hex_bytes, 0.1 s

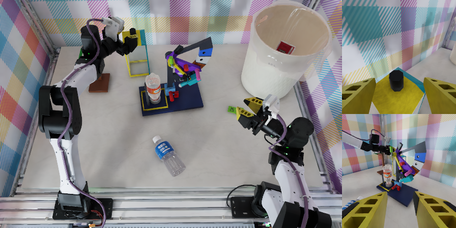R 223 705 437, -73 -3 68, 68 1 73, 37. L -172 706 773, 61 14 78, 79 3 -61, 68. Camera 948, -1 87 50, 100 1 0

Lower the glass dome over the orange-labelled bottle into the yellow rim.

8008008008008008009A98037FC8257FD80380965E
